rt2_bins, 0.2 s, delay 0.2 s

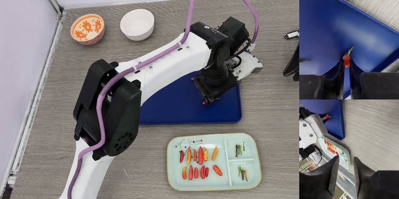R 371 -180 114, 6 65 -76, -2 -76 -65, 27. L 351 11 18, 7 -14 -99, -87 -50 1, 9. Camera 0 0 704, 44 22 -87, 10 -97 -20

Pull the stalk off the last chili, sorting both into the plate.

0 128 128 128 128 128 128 174 128 130 133 115 135 150 235
